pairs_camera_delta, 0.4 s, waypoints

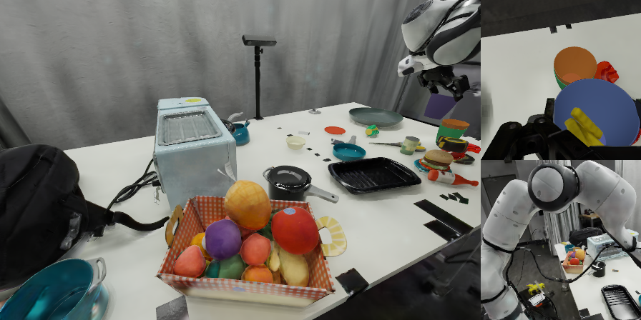R 737 -228 698, 71 55 44, 15 50 -85, 77. Camera 403, -3 -85 -53

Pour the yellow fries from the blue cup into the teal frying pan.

position x=-63 y=+20 z=-12 rotation rx=-3.9 ry=-7.6 rz=+6.5 grip=-40
